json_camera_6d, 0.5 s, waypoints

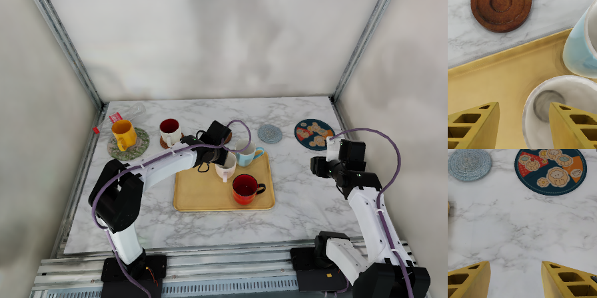R 337 46 869, -2 -16 99, 100 -2 2, 39. L -27 14 934, 15 2 99, 95 27 -15, 36. Camera 897, 1 -57 -82
{"right": {"position": [0.337, 0.046, 0.869], "rotation": [-0.013, -0.987, -0.158, 1.000, -0.016, 0.022], "gripper": 0.039}, "left": {"position": [-0.027, 0.014, 0.934], "rotation": [0.265, -0.964, -0.024, 0.953, 0.265, -0.145], "gripper": 0.036}}

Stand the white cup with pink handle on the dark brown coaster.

{"right": {"position": [0.337, 0.046, 0.869], "rotation": [-0.008, -0.987, -0.158, 1.000, -0.011, 0.024], "gripper": 0.038}, "left": {"position": [-0.024, 0.031, 0.964], "rotation": [0.254, -0.967, -0.030, 0.953, 0.256, -0.161], "gripper": 0.036}}
